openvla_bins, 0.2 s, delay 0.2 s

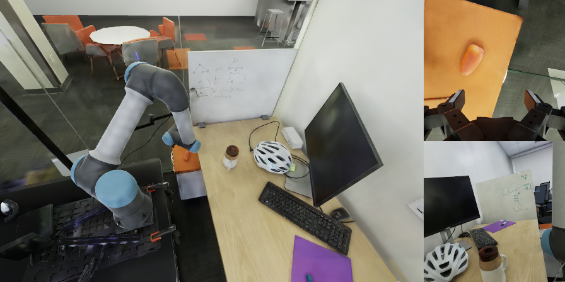R -243 31 1272, -23 53 82, -89 22 -40, 85. Camera 913, 5 -68 -74

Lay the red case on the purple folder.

133 141 137 141 149 147 254
